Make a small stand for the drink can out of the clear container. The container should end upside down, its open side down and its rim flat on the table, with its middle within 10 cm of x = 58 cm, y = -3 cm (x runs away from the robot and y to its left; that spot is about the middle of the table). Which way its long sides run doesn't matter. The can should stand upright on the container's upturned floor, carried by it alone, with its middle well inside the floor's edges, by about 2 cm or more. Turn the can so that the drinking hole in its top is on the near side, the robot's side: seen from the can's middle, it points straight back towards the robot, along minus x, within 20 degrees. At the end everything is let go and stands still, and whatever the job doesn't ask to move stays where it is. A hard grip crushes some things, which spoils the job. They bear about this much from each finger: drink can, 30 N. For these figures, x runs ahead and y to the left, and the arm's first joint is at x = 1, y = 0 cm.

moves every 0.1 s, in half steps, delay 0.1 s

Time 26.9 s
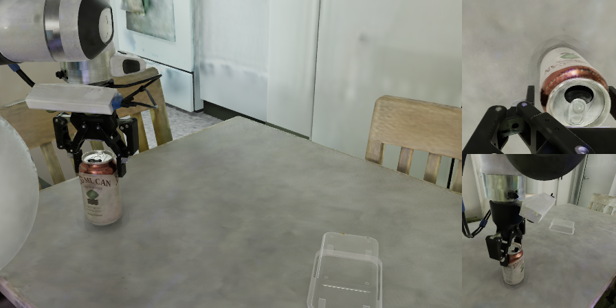C526 R443619469500600499402501522075e441482375

R499504494
R499502494
R499502494
R497502494
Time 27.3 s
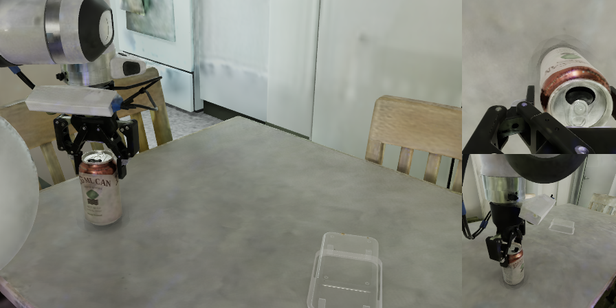C526 R443619469501600499403501522075e441482376

R497502492502502502491
R497500494502502502491
R499496494500500502493
R500496496
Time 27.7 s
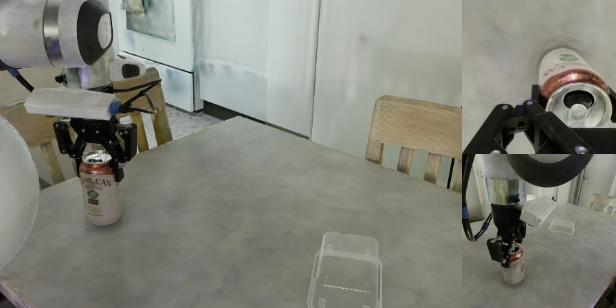C526 R443620469500600500403500524067e440482375

R499496494
R499496494
R498496496
R500496496
R500496498
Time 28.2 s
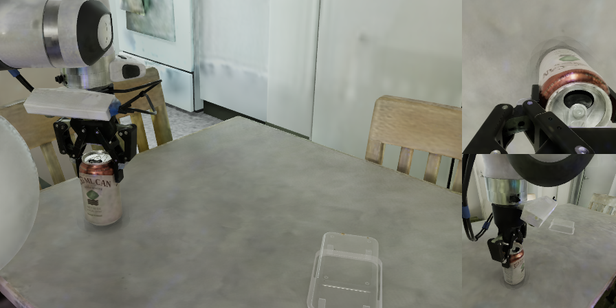C526 R443620468500600500403500524067e440482375

R500496500
R500496500
hold
hold
hold
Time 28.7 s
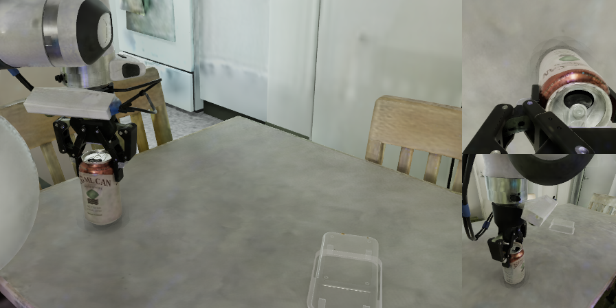C526 R443620468500600500403500523067e440482375

hold
hold
hold
hold
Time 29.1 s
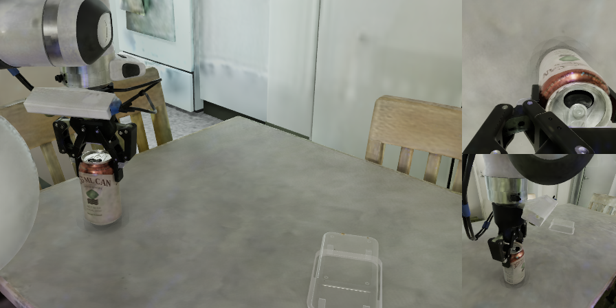C526 R443620468500600500403500523067e440482375

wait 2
R502488502
R502476502500502500500
R512446497500506500500
R525420491502510500500
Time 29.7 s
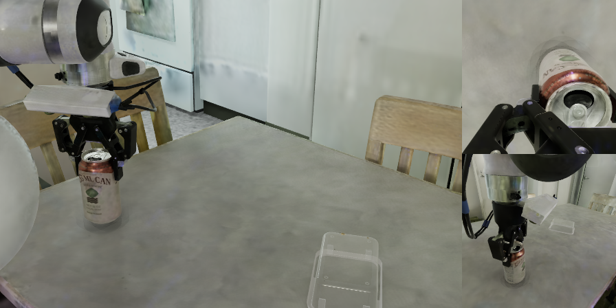C526 R443617468500600499403500524067e441480373

R557406476502514500500
R584404460502518498500
R598426450500520498500
R598448444500518500500
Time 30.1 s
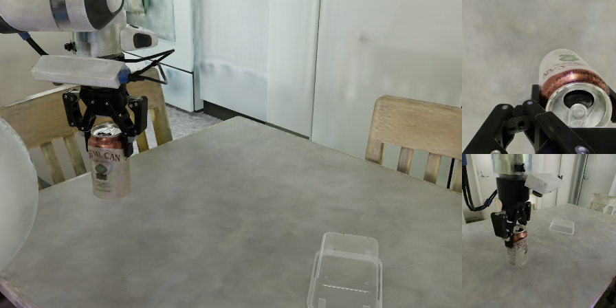C526 R452604465500600500405500531067e442475366

R590466445500516500500
R560484460500510500500
R558492464500508500500
R562498464500510500500
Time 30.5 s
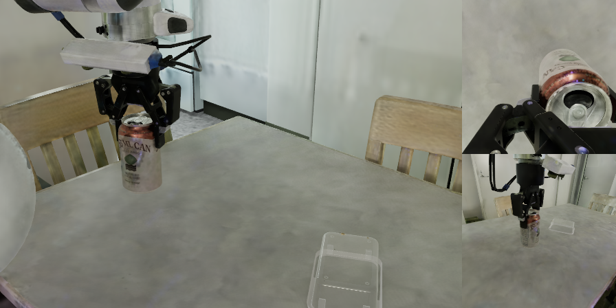C526 R464599459500600500407500537067e445472359

R577500460500510500500
R566500467500510498500
R570500465502510498500
R572498465502510498500
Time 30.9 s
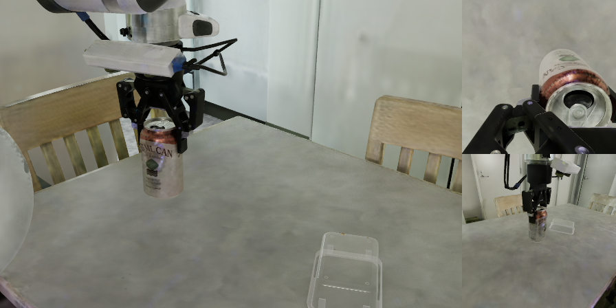C526 R474599454499600499409500541067e447471357

R580500462502510498500
R567500471502508498500
R572500469504510498500
R574500469504510498500
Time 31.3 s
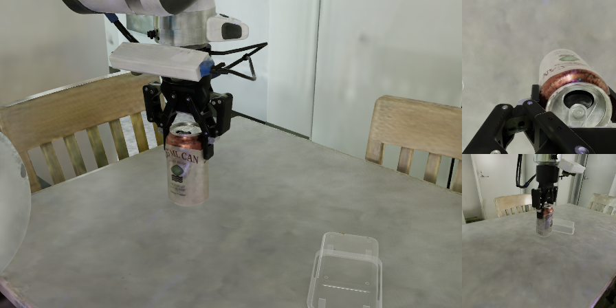C526 R485599448499600498411500546067e449470355

R582500466504512498500
R569500475504510498500
R571502473504510498500
R573502471504510498500
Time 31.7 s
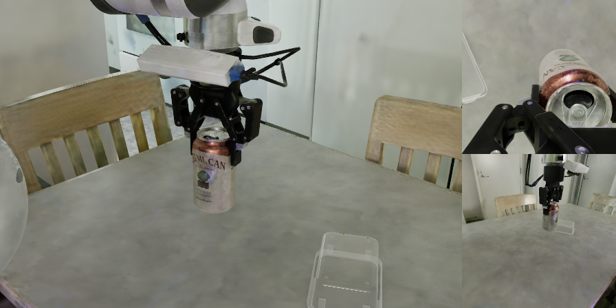C526 R495599443499600498414500551067e451470353

R584502468504510498500
R571502475504508496500
R575502474502510496500
R577502474502510496500
